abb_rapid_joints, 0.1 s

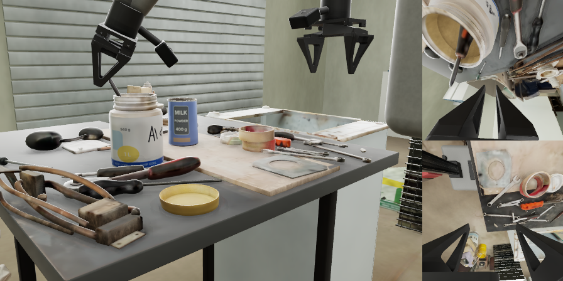R joints -54 73 -76 -142 -7 58 -57, 298 -176 202, -1 0 -100, 100 2 -1, 89. L joints -78 44 -98 -97 -18 36 -52, 466 243 185, 29 34 -90, -90 42 -13, 20. Camera -194 450 221, 81 -55 -22, -56 -83 0
T_ROB_R: MoveAbsJ [-53.8,72.6,-75.7,-141.6,-7.3,57.6,-57.3], vmax, fine, tool0;
T_ROB_R: g_MoveTo 89.3;
T_ROB_L: MoveAbsJ [-77.6,43.8,-98.3,-96.7,-17.8,35.7,-51.8], vmax, fine, tool0;
T_ROB_L: g_MoveTo 20.2;

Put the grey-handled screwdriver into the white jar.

T_ROB_R: MoveAbsJ [-53.7,72.6,-76.0,-141.8,-7.4,57.9,-57.0], vmax, fine, tool0;
T_ROB_R: g_MoveTo 88.4;
T_ROB_L: MoveAbsJ [-73.3,51.4,-94.0,-93.9,-14.8,21.5,-44.5], vmax, fine, tool0;
T_ROB_L: g_MoveTo 21.6;
